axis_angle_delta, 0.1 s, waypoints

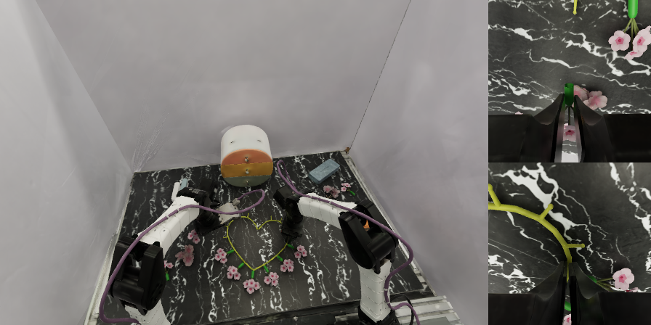R 319 -129 17, 13 -6 -99, -47 -88 0, 5. L 332 188 102, 13 -14 -98, -96 -26 -9, 9. Camera -93 58 892, 69 -4 -72, -8 -100 -3

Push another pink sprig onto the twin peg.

right position: 0.0 0.0 0.0; rotation: 0.49 0.87 0.00 0.2; gripper: 0.0
left position: 1.2 -3.5 -6.7; rotation: 0.18 0.91 -0.37 5.3; gripper: 0.0
